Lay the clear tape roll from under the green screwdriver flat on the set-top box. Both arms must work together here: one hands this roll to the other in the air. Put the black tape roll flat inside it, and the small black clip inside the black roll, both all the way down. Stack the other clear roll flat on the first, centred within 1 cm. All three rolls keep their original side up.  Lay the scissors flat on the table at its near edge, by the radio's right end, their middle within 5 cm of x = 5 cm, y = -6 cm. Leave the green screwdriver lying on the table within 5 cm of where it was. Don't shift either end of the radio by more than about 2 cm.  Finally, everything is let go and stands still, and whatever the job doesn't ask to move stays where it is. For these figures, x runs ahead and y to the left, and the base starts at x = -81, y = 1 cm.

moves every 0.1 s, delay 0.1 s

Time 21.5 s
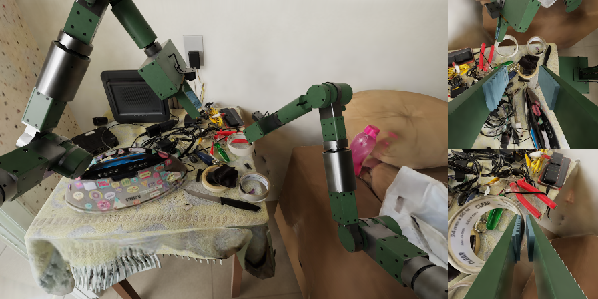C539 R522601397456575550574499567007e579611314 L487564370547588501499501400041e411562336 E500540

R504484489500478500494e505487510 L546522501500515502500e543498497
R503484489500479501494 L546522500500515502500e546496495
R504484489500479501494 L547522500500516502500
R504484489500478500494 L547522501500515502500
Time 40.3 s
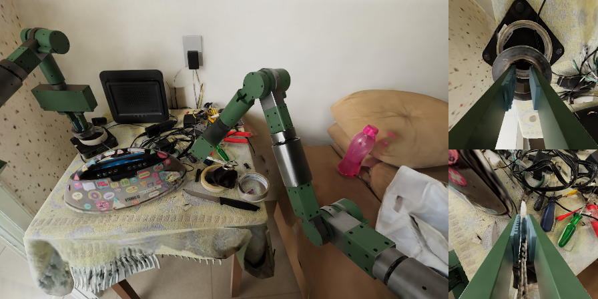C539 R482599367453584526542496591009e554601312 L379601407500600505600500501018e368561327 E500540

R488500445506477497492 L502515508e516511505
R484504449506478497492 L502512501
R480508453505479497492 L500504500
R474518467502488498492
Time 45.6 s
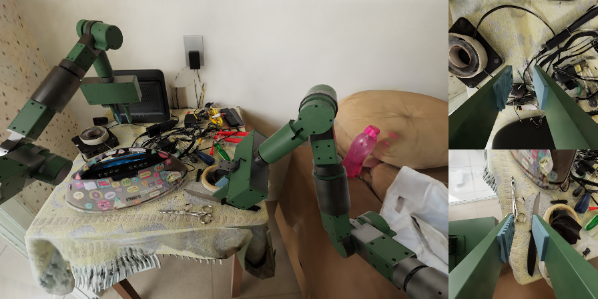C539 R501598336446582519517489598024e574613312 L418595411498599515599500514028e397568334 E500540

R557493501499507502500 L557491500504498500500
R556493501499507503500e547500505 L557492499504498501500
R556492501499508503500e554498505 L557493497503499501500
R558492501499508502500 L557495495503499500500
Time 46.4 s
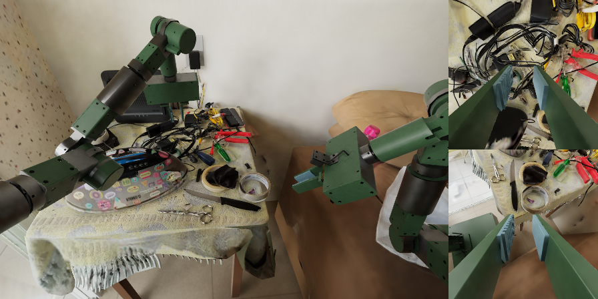C539 R548592336445579527538496592024e612613312 L465591407496597523598499521028e428567333 E500540

R557492500499508503500 L554508482497497497500
R557493500499507503500e559494478 L552510479496497497500
R557493500499507502500e566491473 L551512477496497496500
R534496501499505501500 L550514475496496496500
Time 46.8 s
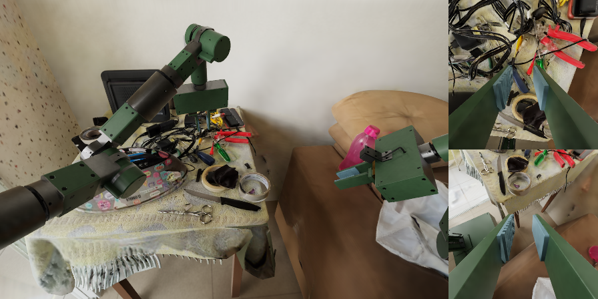C539 R572588335445577532548498588024e633611306 L487595399499598519596496526028e443566330 E500540

R509499500 L550515474496496496500
Re521492492 L550515474497497496500e521500491
Re528489489 L549515474497497497500e519498491
R502500501 L542519478497498497500
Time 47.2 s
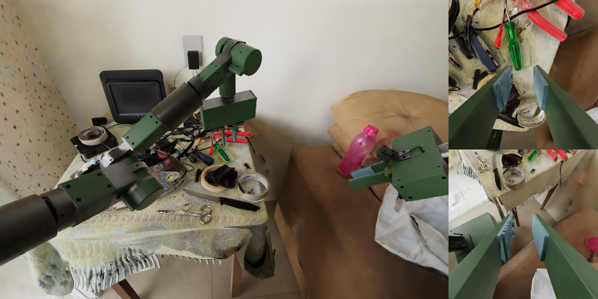C539 R577588335445577532550500586024e644609301 L508602388504599514594491532028e453567325 E500540

L538523480497498497500
Re522489491 L520528489
Re527487489 L505531497
L500520499
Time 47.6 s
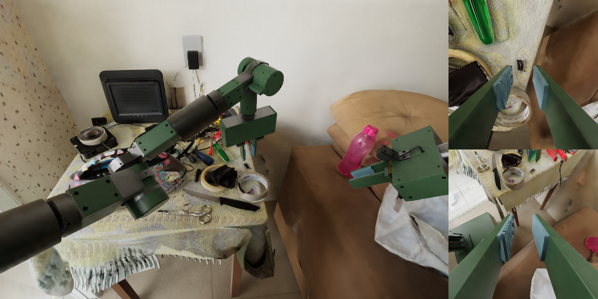C539 R578588336446577533551499586024e649607299 L521614381507599511593490534028e456569323 E500540

L500506499e496501502
Le497497503
hold
hold
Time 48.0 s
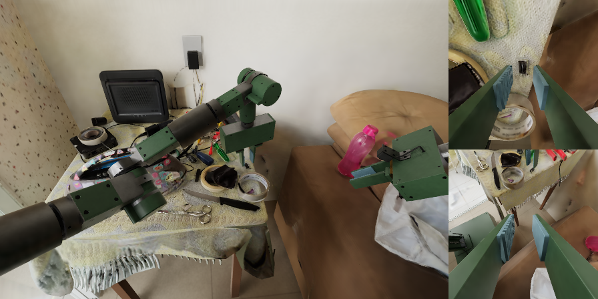C539 R578588336445577532551500586024e651606298 L521616381507599510593490534028e455571323 E500540

hold
hold
hold
hold
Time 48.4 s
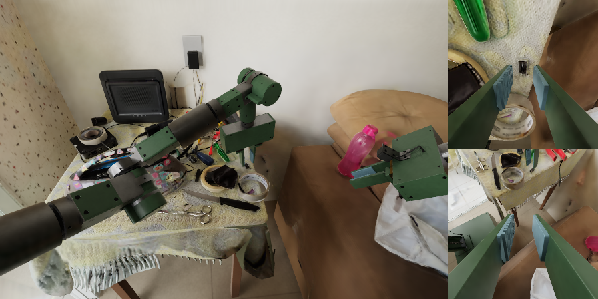C539 R578588336445577532551500586024e652605298 L521616381507599510593490534028e456571323 E500540

hold
L500501501500499501491
L500503502499497501491
L500503502499497501500
L499503502500497502500
L499503502500497502500
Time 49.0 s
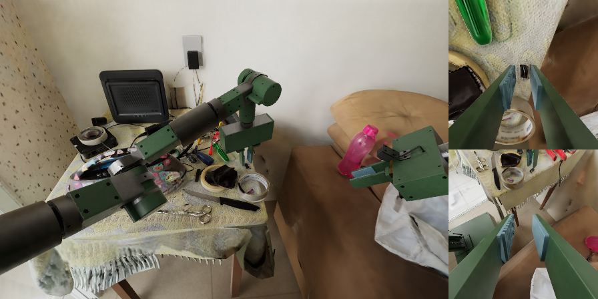C539 R578588336445577532551500586024e652605297 L520617382505599510592492538020e456570323 E500540

L500503501e498493503
L500503500
L499503501
L499504501
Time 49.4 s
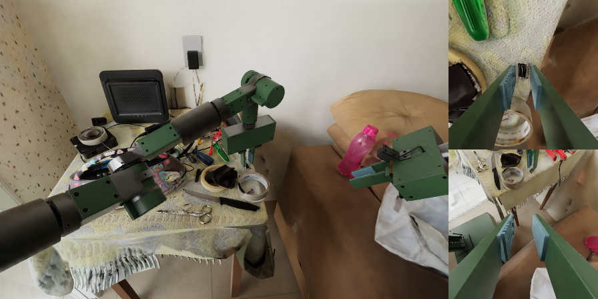C539 R578588336445577532551500586024e652605297 L521618381504599510592492539020e456568324 E500540

L500504500
L500504500
L499504500
L499504500e496497502
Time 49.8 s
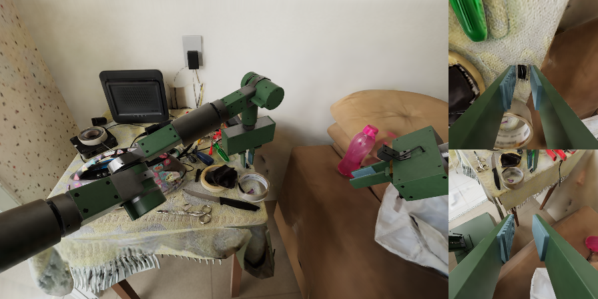C539 R578588336445577532551500586024e652605297 L521619382504599510592492539020e456568324 E500540

L500504500e496497502
L499504501
L500504501
L500504500
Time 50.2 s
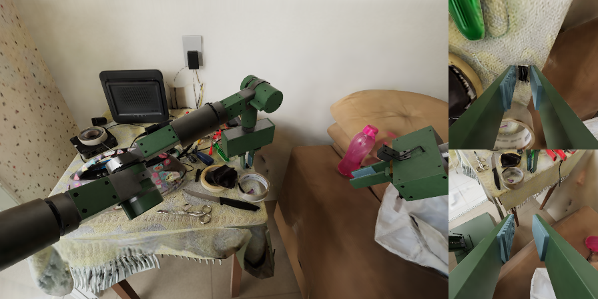C539 R578588336445577532551500586024e652605297 L521621382504599510592492539020e455568324 E500540

L500504500
L499504500
L499504500
L500504500
